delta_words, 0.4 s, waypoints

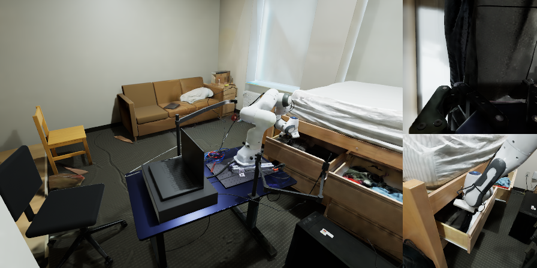R 902 995 1801, 14 98 16, 69 -21 69, 68. Camera 1647, 0 43 90, 100 0 0

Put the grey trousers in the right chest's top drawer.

R left 41 up 132 near 41 tipaway 2 cw 1 tipright 3 close 40
